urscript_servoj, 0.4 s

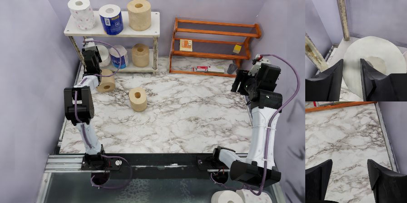R joints -16 62 78 -51 -2 -1, 287 -378 303, 78 -19 -59, -24 -97 0, 64. L joints 5 116 79 32 -12 -1, 598 388 202, 96 28 -8, 28 -96 -2, 30. Camera -159 39 958, 49 -1 -87, -1 -100 0
servoj([-0.2811, 1.0876, 1.3571, -0.8947, -0.0329, -0.0175]) # right
rq_move(72) # right
servoj([0.0800, 2.0188, 1.3741, 0.5667, -0.2106, -0.0095]) # left
rq_move(169) # left

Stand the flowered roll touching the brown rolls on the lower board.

rq_move(74) # right
servoj([0.0848, 2.0163, 1.3619, 0.6017, -0.1965, -0.0195]) # left
rq_move(255) # left
